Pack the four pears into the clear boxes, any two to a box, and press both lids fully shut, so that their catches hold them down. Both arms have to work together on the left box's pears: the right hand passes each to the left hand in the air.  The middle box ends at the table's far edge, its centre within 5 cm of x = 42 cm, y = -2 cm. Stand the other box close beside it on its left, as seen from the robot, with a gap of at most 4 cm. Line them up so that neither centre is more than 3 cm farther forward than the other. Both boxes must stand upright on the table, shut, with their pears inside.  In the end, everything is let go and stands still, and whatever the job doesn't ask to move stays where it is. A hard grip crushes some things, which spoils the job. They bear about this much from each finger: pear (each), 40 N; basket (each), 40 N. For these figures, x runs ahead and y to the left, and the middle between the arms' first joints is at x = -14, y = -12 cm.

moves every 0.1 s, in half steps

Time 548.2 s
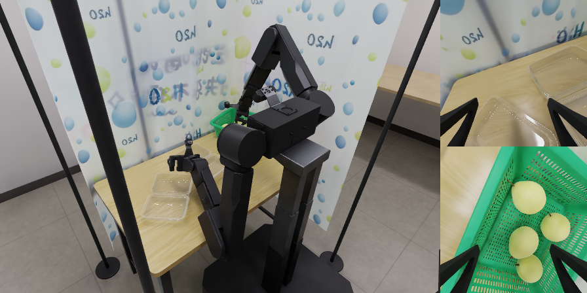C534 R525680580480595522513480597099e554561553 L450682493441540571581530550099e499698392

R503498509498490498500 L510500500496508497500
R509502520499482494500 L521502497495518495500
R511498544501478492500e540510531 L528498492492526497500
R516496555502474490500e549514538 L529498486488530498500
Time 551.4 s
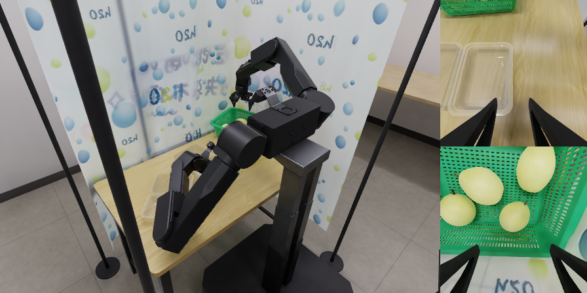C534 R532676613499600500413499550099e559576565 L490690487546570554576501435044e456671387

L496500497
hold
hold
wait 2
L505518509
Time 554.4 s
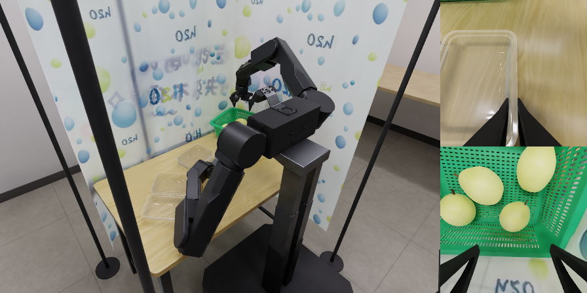C534 R532676613499600500413499550099e559576565 L502705494541571558580502440012e470686392

L541500494500500498500
L533500497500498498500
L531500495498498498500
L525500496
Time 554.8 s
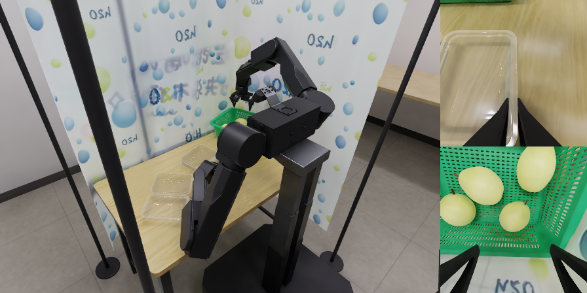C534 R532676613499600500413499550099e559576565 L507705494540570558582501442012e474688392

L523500496
L515502496500500500500
L517502497
L519502497498498498500
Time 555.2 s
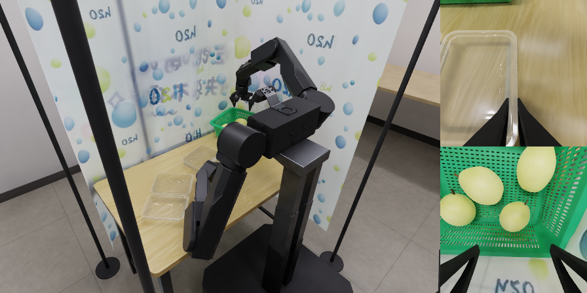C534 R532676613499600500413499550099e559576565 L509705494539571559582502443012e476689392

L521500497
L515500496
L507502495
L503502496
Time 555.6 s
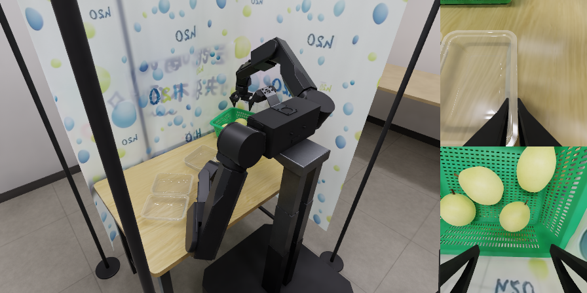C534 R532676613499600500413499550099e559576565 L511705494540570559582501443012e478690392

L503502496
L503502496500500500533
L503502496500500500533
L502502498500500500522
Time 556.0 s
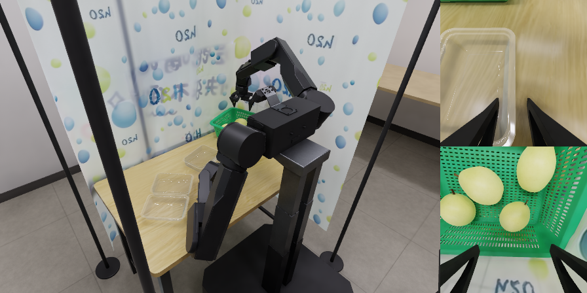C534 R532676613499600500413499550099e559576565 L511705493540571558582500443041e478690391

hold
hold
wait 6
L495476493
L492454489
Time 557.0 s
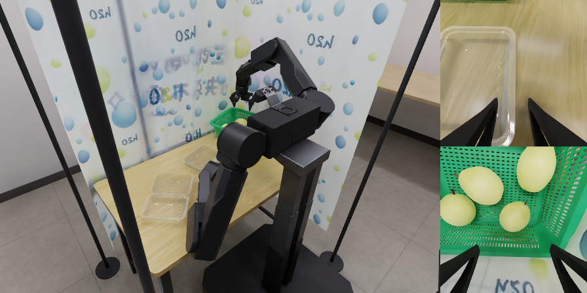C534 R532676613499600500413499550099e559576565 L512704492540571558583499444043e478690391

L479432478504498501500
L452428472503492505500
L435444465501486506500
L433458465503482505500
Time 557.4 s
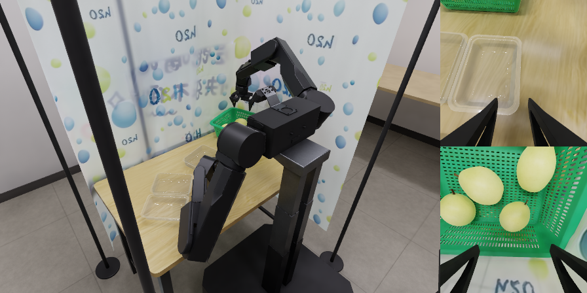C534 R532676613499600500413499550099e559576565 L503692488536570562587500450043e473684385

L439472464501482504500
L444484457498480502500
L442482460498478500500
L434486455498478502500
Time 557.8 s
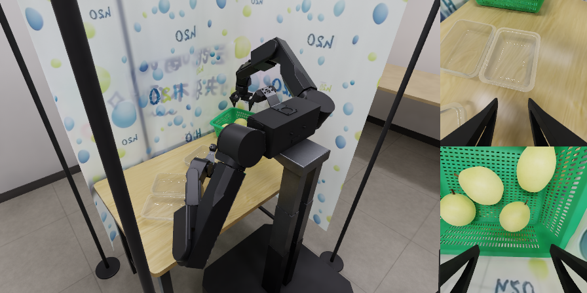C534 R532676613499600500413499550099e559576565 L491688481525570567594500465043e472676375

L456490469498488502500
L456494469496486501500
L446490467500482500500
L436494457496478501500
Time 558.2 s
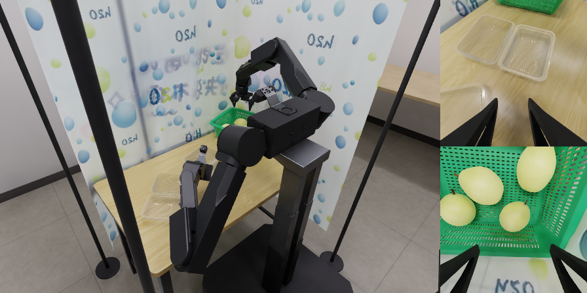C534 R532676613499600500413499550099e559576565 L481686476517569570597501476043e474669366

L456500469494486501500
L465502478498488500500
L463508478498488500500e520488477
L462512474496488499500e522490479
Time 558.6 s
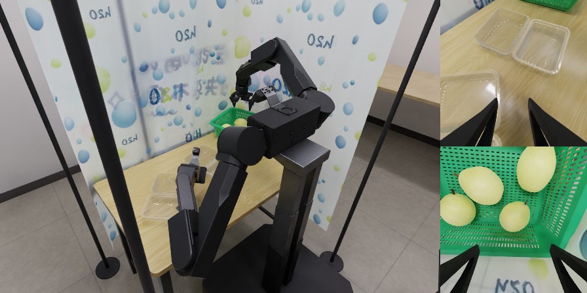C534 R532676613499600500413499550099e559576565 L474686471510570571599502485043e476665361

L469508481498490498500
L476508484498492498500
L483506489498494498500
L487508490498494498500
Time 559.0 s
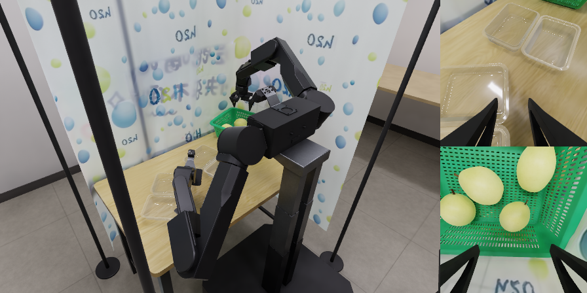C534 R532676613499600500413499550099e559576565 L470687469506570571599502489043e478664359

L487510490
L487512490498494498500
L483512489498494498500
L489510492
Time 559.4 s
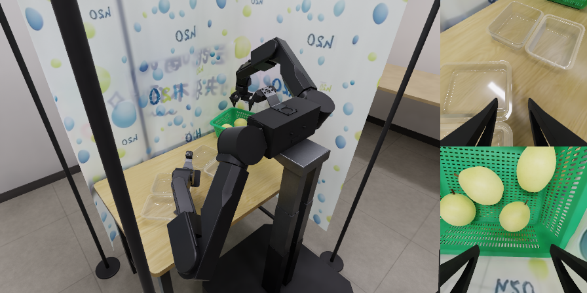C534 R532676613499600500413499550099e559576565 L468688468505570571600501492043e479663358

L491510493
L497504495e512506498
L499504496e512506498
hold
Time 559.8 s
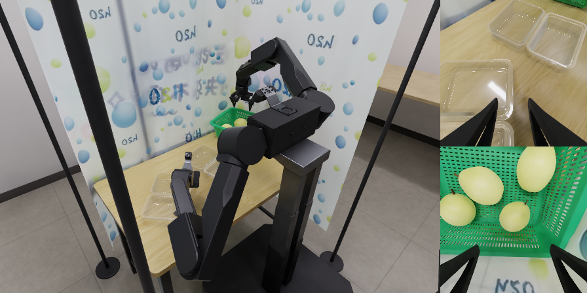C534 R532676613499600500413499550099e559576565 L467689468505571571600501492043e480664358

hold
L498502498
hold
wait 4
R500526500 L500518510500498500500
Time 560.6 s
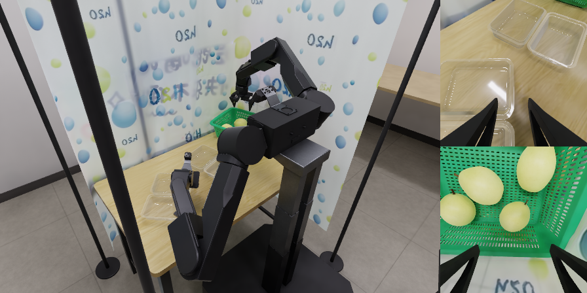C534 R532676613499600501413499550099e559578566 L467690468504571571600501493043e480665358

R498552498 L501538520
R501576494 L502548527
R499580492 L497542530
R495564495 L496536526
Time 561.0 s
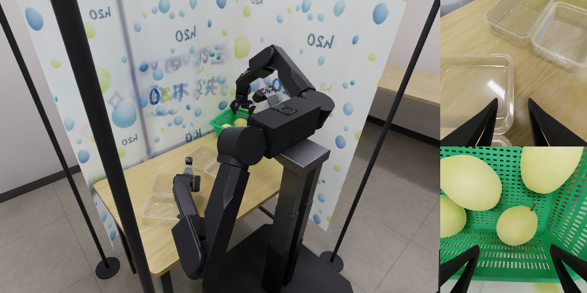C534 R533690613501600500413500550099e556586568 L467699471504571570600500494043e482670362

R492560497 L498532524
R490564498 L497530522
R491546494 L495518517
R491536493 L496510514
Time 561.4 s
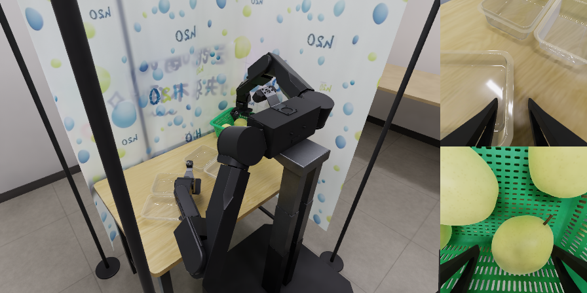C534 R534701613501600500414501550099e555595570 L467705473505571570600499494043e484674364

R484528497 L496506512
R486528498 L496502512
R491526491 L496500510
R487510494500498500494 L496496510502500502494
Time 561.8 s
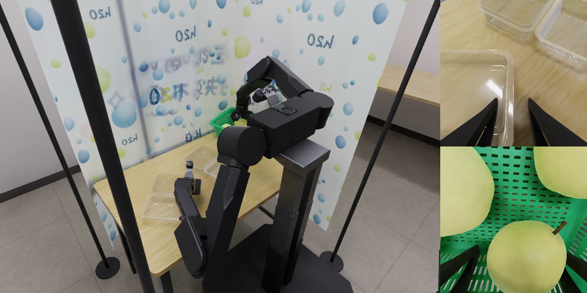C534 R534706614501600500414501551098e554599571 L467706474505571570600499494042e484675365

R485500496500498502494 L497496508502500502494
R483498495500498502489 L497494508502500502489
R485498494500498500489 L497496508501500504489
R487500494500498500489 L497494506502500502489
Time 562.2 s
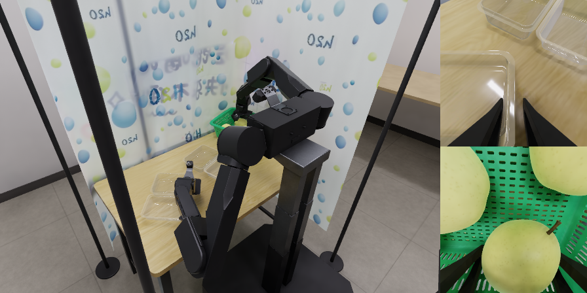C534 R534706614500600501414499551082e554599571 L467706474504571570600500494026e484675365

R485500490498498500489 L501496504502500500489
R487500492498498500489 L500496502502500500489
R491500494500498500489 L502496502500500500490
R494500497500500502494 L500498502500500500492
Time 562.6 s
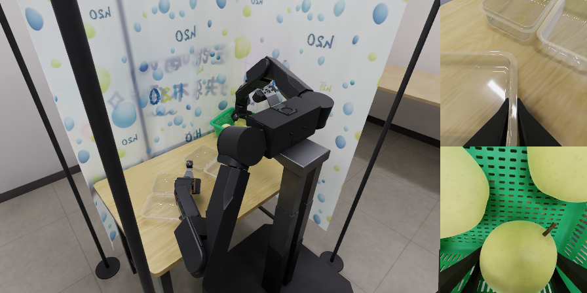C534 R533706614501600501413500550078e553599571 L467705475503571570600501495011e484675366

R497500495500500502494 L502498502502500500494
R496500497500500500494 L502500500500500500495
R496498499500500502504 L502502498500500500495
R496498499 L502500498500500500495
R496476499 L488502514500498500504
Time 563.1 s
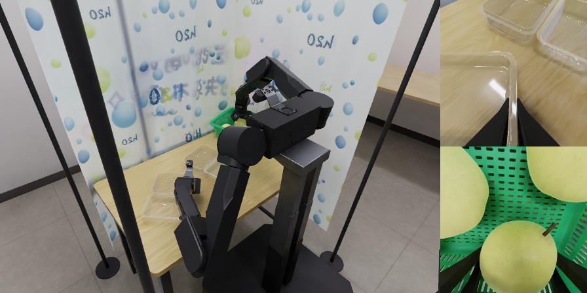C534 R533706614501600501414500550078e553598570 L467705475503571571600501495010e483676367

R496454499 L473500532500496500500
R497430495 L456500550500492500500
R493406505500500502500 L447504550500490498500
R494418511 L461506538500494498500
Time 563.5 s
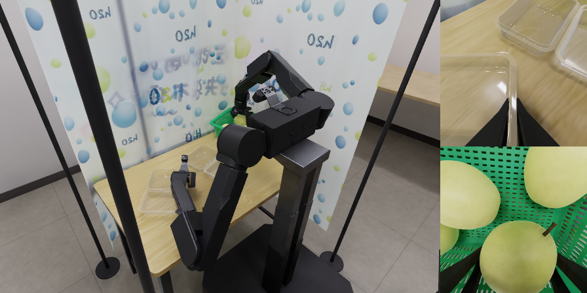C534 R531696611500600498413501550078e554591569 L459704484500570572600502499010e478681375

R497426508499500504500 L464508535498494498500
R501424494495498503500 L460510538496492497500
R499418496497498504500 L457508544498492498500
R490416488495498505500 L454508545500492498500
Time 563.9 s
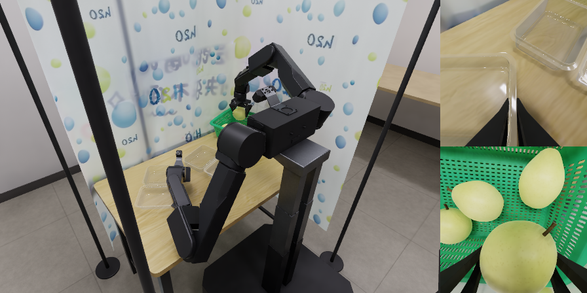C534 R529684608497600493413501549078e556582567 L452703492497570572600501503009e474684384

R485424477491498507500 L450512545498492498500
R487436478491498507500 L455512539498492500500
R480448471487496508500 L453510541496490499500
R474456457482496509500 L453512543496490497500
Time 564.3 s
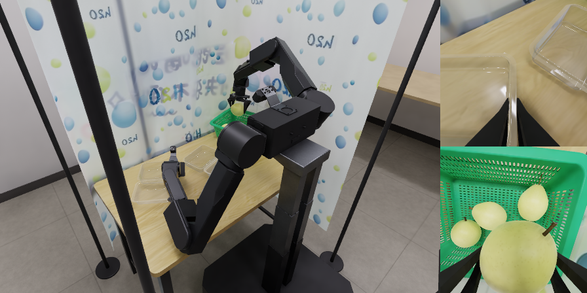C534 R525675600492598481412502547078e558576565 L444703501494570571600501508009e470686393

R474464461487496508500 L455510543498492500500
R470466457485496508500 L458512534498492500500
R463468450482494511500 L463514531496492497500
R463470450482494511500 L463512531496494497500
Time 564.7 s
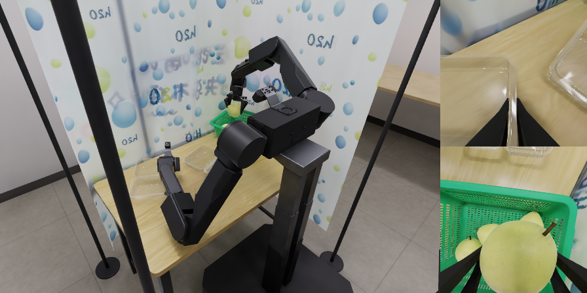C534 R518672590486593467410503544078e558574564 L437703509491569572599500512009e466687402

R466470446482496511500 L470512522
R464472444480496511500 L478514513496496499500
R466472446480494511500 L485514508496496499500
R466474448482496509500e508498503 L491512505
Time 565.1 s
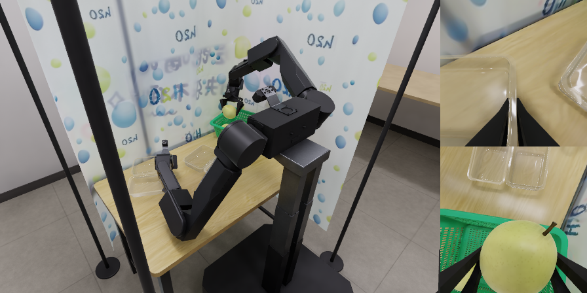C534 R511668578481586453409502541078e558574563 L434703512490569571599500514009e464687406

R465478442478496511500e507504505 L494512501
R468482444478496513500 L494512497
R476492448478496509500 L494512497
R475490441474496508500 L494512497
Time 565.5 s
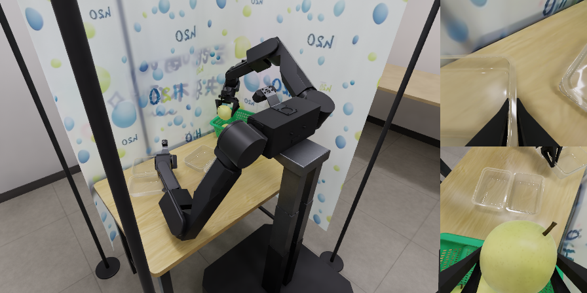C534 R504664567475576440408500538078e558575564 L433703513490569571599500514009e464687406

R471488443478496509500 L494512497
R485494467489496504500 L496510497
R488496472489496502500 L498510498498498500535
R488496474488498502500 L498508498498498500535
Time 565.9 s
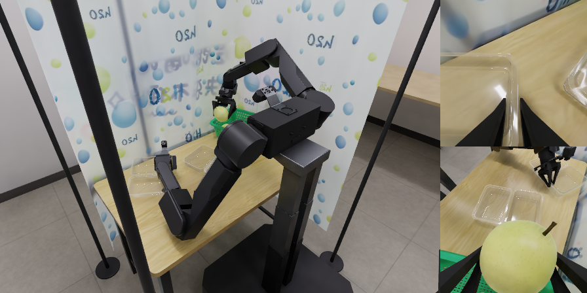C534 R500662560474568432407500536078e556576564 L433705512489571570599500515029e464687407

R485496469489498504500e503514509 L502498500500500500524
R486494475491498505500e505512509 L502492500502500500506
R493490481489500504500 L502494500
R498496489494500501500 L500494500
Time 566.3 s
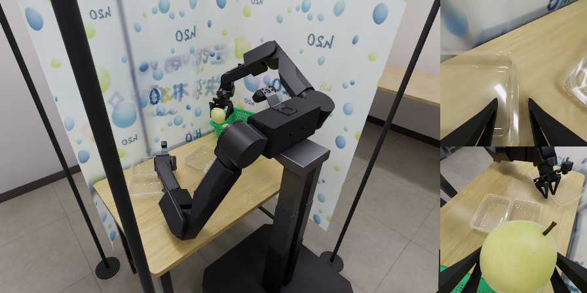C534 R496662555473564428406499535078e556578565 L433706512489571570599500515043e464687407

R500496490494500501500 L502496500
R500496490494500501500 L502496500
R498496489494500501500
R496496487494500501500
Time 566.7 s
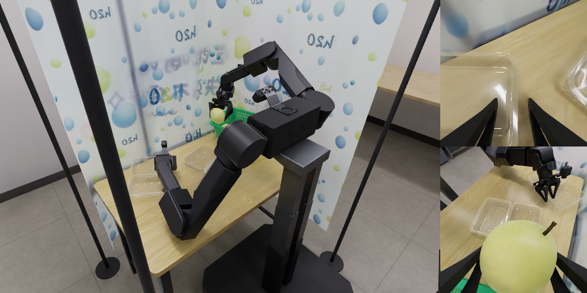C534 R495661553472561426406499535078e556579565 L433705512489571570599500515043e464687407

R498496489
R501498494
R503498496
R503498496
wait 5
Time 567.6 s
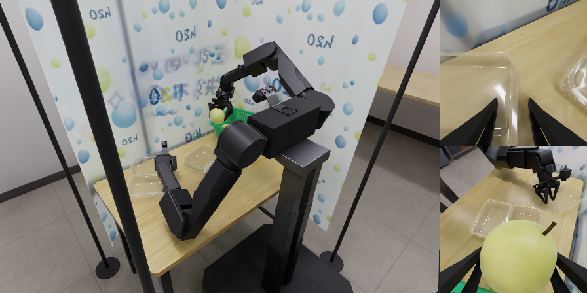C534 R495661552472560425406499534078e555579565 L433705512489571570599500515043e464687407

R485498481 L501478492
R468498460 L500456486
R460502445 L501440484503502507500
R457502440 L497440483504504511500
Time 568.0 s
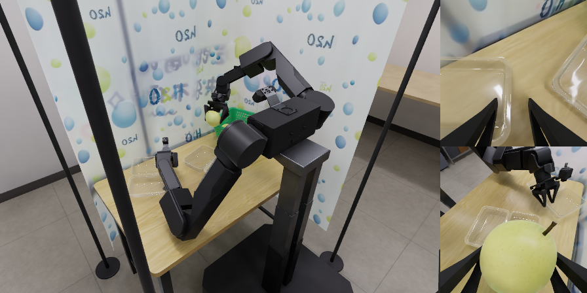C534 R488661543472559424406500535078e550578562 L436698511490570571599500514043e464687406

R465502452 L495448481502504511500
R465500452e478506488 L495458481504504515507
R461500449e477510490 L502464486505508517507
R458498449 L504472485503510519500
